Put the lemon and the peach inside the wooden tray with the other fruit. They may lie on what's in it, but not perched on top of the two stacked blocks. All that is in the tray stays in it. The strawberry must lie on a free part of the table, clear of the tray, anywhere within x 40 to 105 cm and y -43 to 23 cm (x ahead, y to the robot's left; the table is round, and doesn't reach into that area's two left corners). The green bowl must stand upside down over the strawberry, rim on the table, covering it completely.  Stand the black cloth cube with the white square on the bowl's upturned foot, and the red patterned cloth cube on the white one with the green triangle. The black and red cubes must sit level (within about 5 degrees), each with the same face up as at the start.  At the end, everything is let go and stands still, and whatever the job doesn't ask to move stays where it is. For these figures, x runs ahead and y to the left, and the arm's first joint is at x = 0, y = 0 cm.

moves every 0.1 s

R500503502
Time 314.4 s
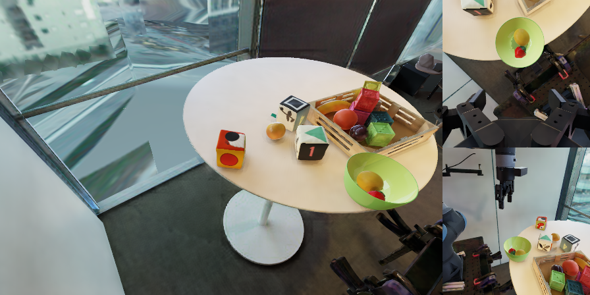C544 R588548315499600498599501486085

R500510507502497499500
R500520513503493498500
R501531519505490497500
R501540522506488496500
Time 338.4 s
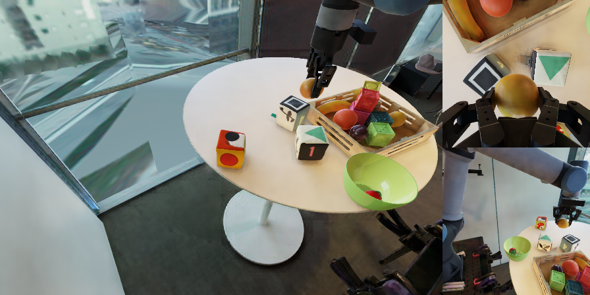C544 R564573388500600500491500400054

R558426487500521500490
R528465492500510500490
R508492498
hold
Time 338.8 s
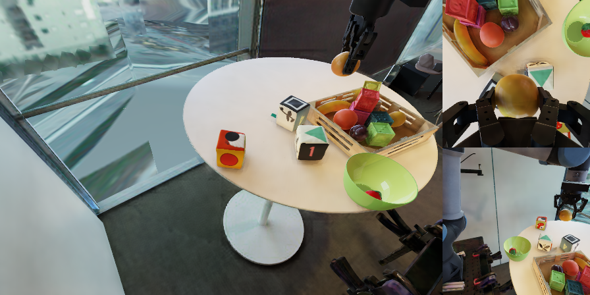C544 R575559385500600500478500402054

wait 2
R510507504500504500490
R536521511500514500490
R573540518500527500490
R605556518499539500490
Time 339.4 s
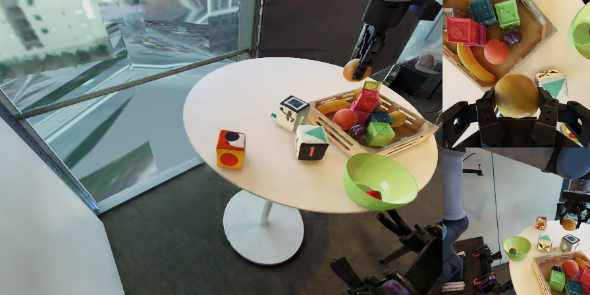C544 R592567390500600501458501409054

R624565510499546500490
R627566497499548500490
R617561485500545500490
R594550479500537500490
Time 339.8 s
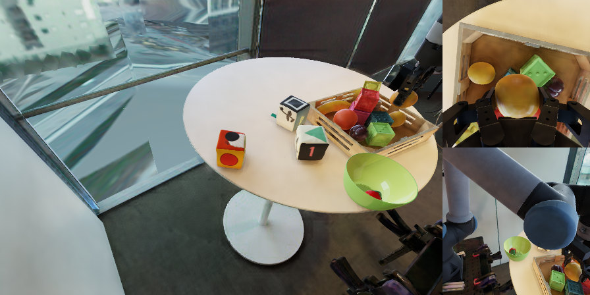C544 R631586389500600500419501442054

R560534481500524500490
R526517489499511501490
R506506496499503501490
R500503499
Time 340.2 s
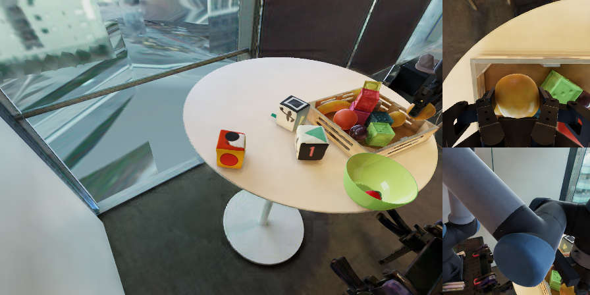C544 R646594384500600500408500460054

R500503499
R500503499
hold
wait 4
R500506501
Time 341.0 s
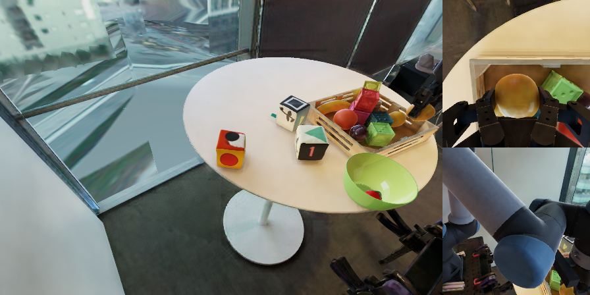C544 R646595384500600500408500461054

R499512503
R499514503
R499514503
R499514502
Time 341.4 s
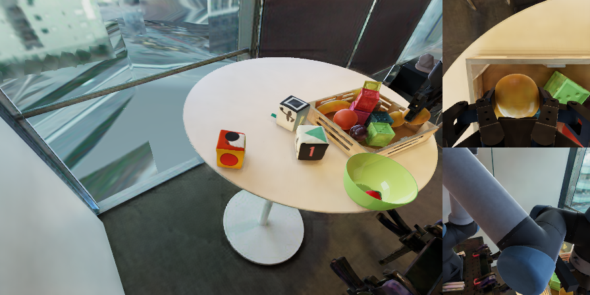C544 R646600385500600500408500461054

R499513502
R499513501
R499515500
R499514500
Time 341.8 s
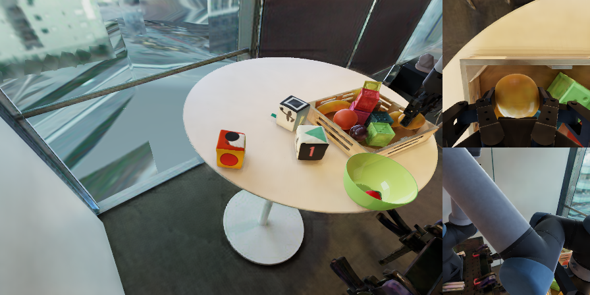C544 R646605385500600500408500461054

R499514500
R499514500
R499515500
R499512500
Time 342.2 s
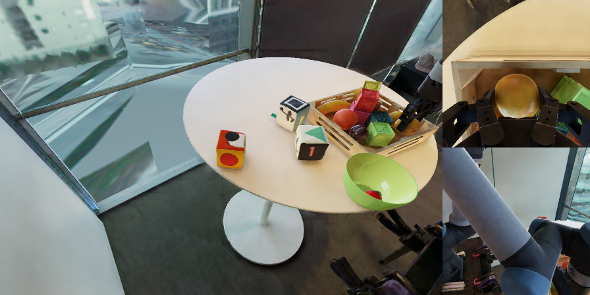C544 R646609385500600500408500461054

R499511500
R499509500
R499508500
R499505500
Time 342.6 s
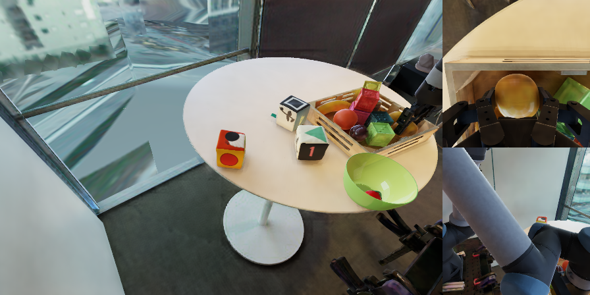C544 R646613385500600500408500461054

R499503500
R499501501500500500516
R499500501500500500516
R499500501500500500516
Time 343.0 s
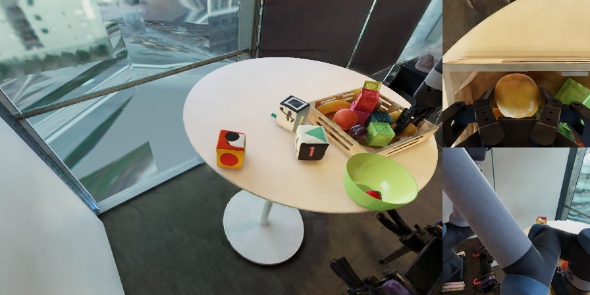C544 R646614385500600500408500461064

R499499500500500500512
R500497500
R500496500
R500490501
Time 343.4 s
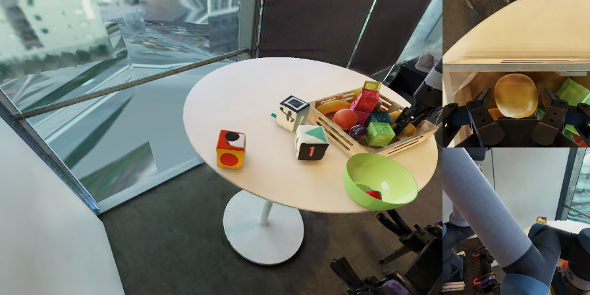C544 R646613385499600499408499461070

R500485501
R500484501
R500484501
R501483502
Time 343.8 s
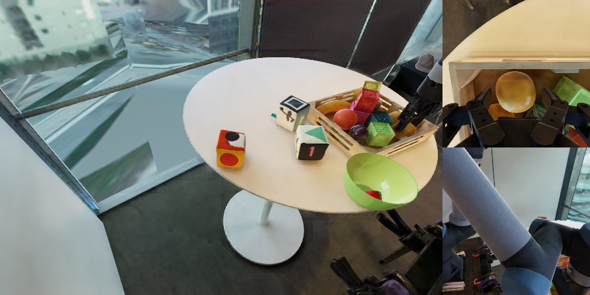C544 R646610385499600499408499461070

R501483502
R500483501
R500482501
R500484501
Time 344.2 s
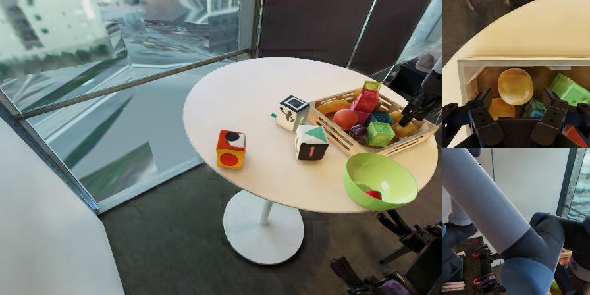C544 R646604385499600499408499461070

R501484501501500499516
R501483501501500499516
R501483501501500499515
R500483501
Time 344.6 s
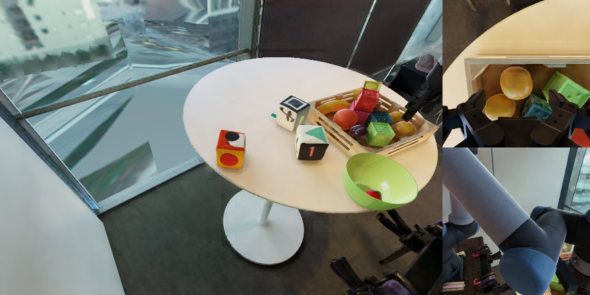C544 R646600385500600500408500461085

R500482501
R500483502
R500484501
R500483501
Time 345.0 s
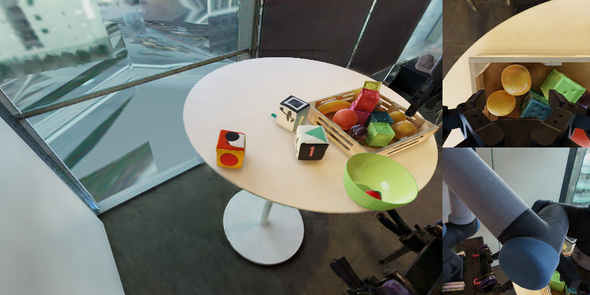C544 R646595385500600500408500461085

R500484501
R500483501
R500483501
R501483501
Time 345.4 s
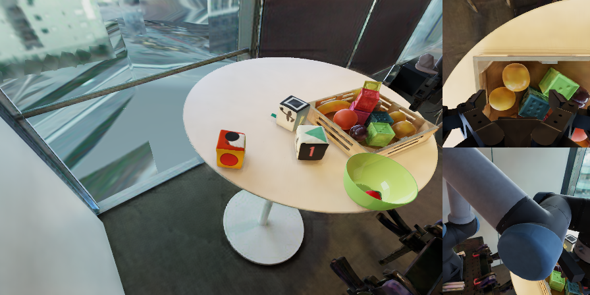C544 R646590385500600500408500461085

R501489501
R500494500
R500496500
R500496500
R501497500
